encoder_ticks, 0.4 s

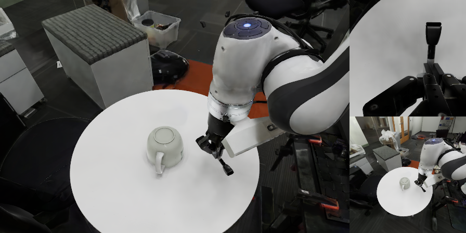R joints 5 7 3 -148 -2 156 59, 443 60 111, 1 -1 -100, 77 64 0, 9. Camera 468 417 610, 17 -67 -72, -97 -23 -2
2108,2125,2077,361,2027,3822,2716,9

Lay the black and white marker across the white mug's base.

2095,2105,2093,351,2043,3803,2699,0
